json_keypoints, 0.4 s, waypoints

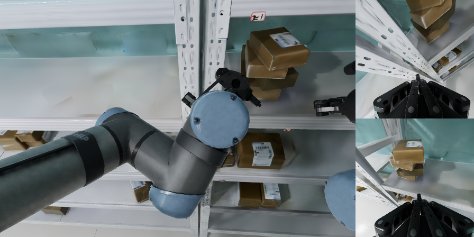R 460 -339 108, 73 18 -66, 24 -97 0, 0. L 457 -49 87, 72 4 -69, -43 -75 -50, 0. Camera 30 -30 514, 68 8 -73, 5 -100 -6
{"right": {"points": [372.0, -360.7, 186.4, 457.6, -329.8, 107.6, 462.3, -349.2, 107.7]}, "left": {"points": [369.8, -54.5, 169.2, 452.3, -56.9, 81.6, 460.9, -41.9, 91.6]}}

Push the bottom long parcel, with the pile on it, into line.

{"right": {"points": [435.9, -368.7, 95.7, 533.5, -314.4, 50.6, 541.7, -332.7, 50.9]}, "left": {"points": [412.0, -156.5, 134.2, 502.9, -150.7, 55.4, 512.1, -139.7, 69.4]}}
